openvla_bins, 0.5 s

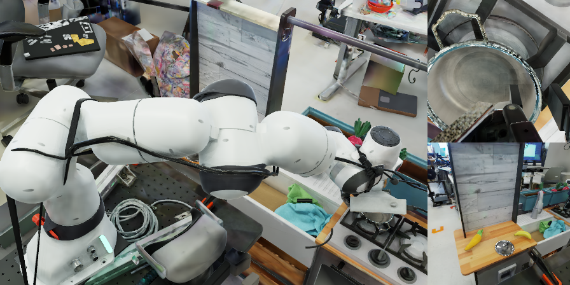R 433 194 1227, 11 62 78, -99 -2 15, 26. Camera 1061, 0 -71 -70

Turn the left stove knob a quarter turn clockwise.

122 117 95 117 121 135 121
